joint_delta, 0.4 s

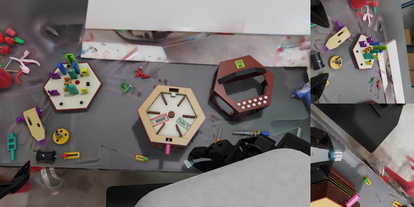R joints 3 -49 40 -119 38 -3 55, 233 -71 48, 3 53 -85, 75 55 37, 23. L joints 37 8 48 -117 1 17 -63, 270 454 146, 75 -30 -59, -39 -92 -4, 92. Camera 151 56 914, 31 -2 -95, -5 -100 0

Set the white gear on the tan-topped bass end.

R485525483572395452491477
